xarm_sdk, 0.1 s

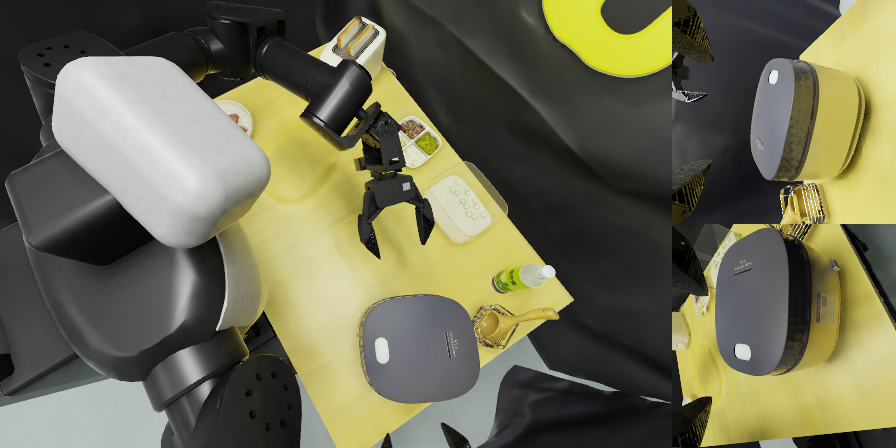R 174 -428 319, 24 58 -78, -92 38 0, 92. L 334 -165 330, -24 -82 -53, 97 -24 -8, 92. Camera 153 -200 979, 15 24 -96, 85 -53 0
right.set_servo_cartesian([173.7, -428.5, 319.0, -179.7, 38.6, -112.4])
right.set_gripper_position(850)
left.set_servo_cartesian([334.1, -165.2, 329.7, -171.7, 57.9, 83.4])
left.set_gripper_position(850)

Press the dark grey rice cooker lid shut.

finish()
